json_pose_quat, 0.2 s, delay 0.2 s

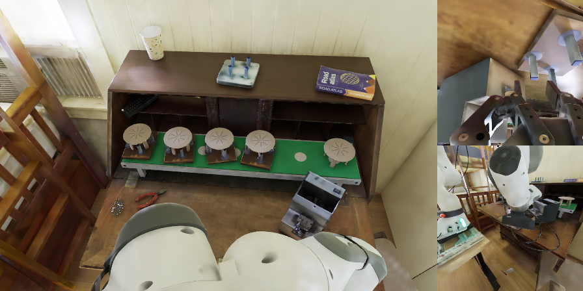R 239 -426 73, 68 13 -72, -20 98 -1, 39. Camera -18 -202 947, 64 -1 -77, -6 -100 -4
{"arm": {"position": [0.239, -0.426, 0.073], "rotation": [0.370, -0.095, 0.924, 0.032], "gripper": 0.039}}

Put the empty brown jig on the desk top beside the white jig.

{"arm": {"position": [0.236, -0.421, 0.077], "rotation": [0.380, -0.104, 0.918, 0.043], "gripper": 0.040}}
